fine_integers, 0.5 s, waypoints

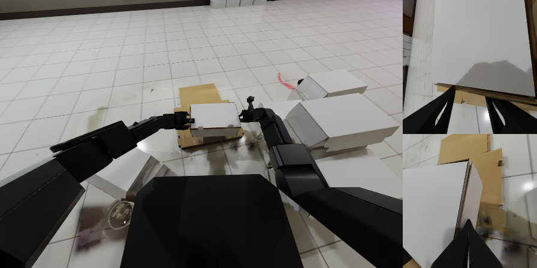R 641 -215 224, 48 41 -77, 21 -91 -35, 0. L 636 95 217, 52 -53 -67, -79 -1 -61, 55. Base. Camera 217 27 784, 49 -1 -87, -3 -100 0
64148,-21459,22434,-26236,-1464,-7472,0,63555,9510,21742,-17861,21615,-12516,5517,0,0,0

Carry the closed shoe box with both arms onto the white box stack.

63286,-20691,23885,-26177,-1444,-7050,0,62488,10296,23499,-17923,21789,-12362,5558,0,0,0
